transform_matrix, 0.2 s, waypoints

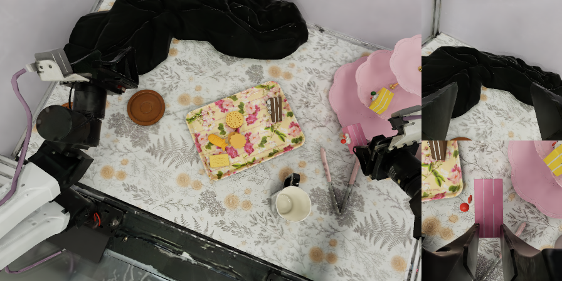R 382 -279 164, 62 45 -64, 59 -81 0, 24. L 351 299 258, 96 26 10, 20 -90 39, 86. Camera 153 2 765, 19 8 -98, 36 -93 0
right matrix: 0.514 0.589 0.624 0.382 0.376 -0.808 0.454 -0.279 0.771 0.001 -0.636 0.164; gripper: 0.024
left matrix: -0.191 0.200 0.961 0.351 0.349 -0.901 0.258 0.299 0.917 0.385 0.102 0.258; gripper: 0.086

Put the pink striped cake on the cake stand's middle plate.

right matrix: 0.507 0.590 0.628 0.383 0.362 -0.807 0.466 -0.315 0.782 -0.009 -0.623 0.189; gripper: 0.000
left matrix: -0.192 0.200 0.961 0.351 0.350 -0.901 0.257 0.299 0.917 0.385 0.103 0.258
